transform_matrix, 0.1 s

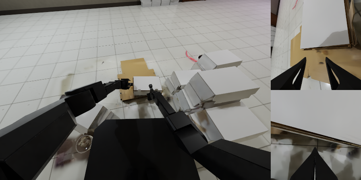R 535 -127 126, 43 10 -90, 23 -97 0, 0. L 658 76 172, 50 -57 -66, -79 1 -61, 55. Base. Camera 217 27 818, 49 -1 -87, -3 -100 0
right matrix: 0.872 0.234 0.429 0.535 0.210 -0.972 0.105 -0.127 0.442 -0.001 -0.897 0.126; gripper: 0.000
left matrix: -0.355 -0.793 0.495 0.658 -0.822 0.012 -0.569 0.076 0.445 -0.609 -0.657 0.172; gripper: 0.055
base: 0.000 0.000 0.000

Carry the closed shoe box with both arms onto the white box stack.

right matrix: 0.872 0.218 0.439 0.538 0.197 -0.976 0.094 -0.138 0.449 0.004 -0.894 0.154
left matrix: -0.354 -0.793 0.496 0.658 -0.822 0.011 -0.569 0.076 0.445 -0.610 -0.656 0.172; gripper: 0.056
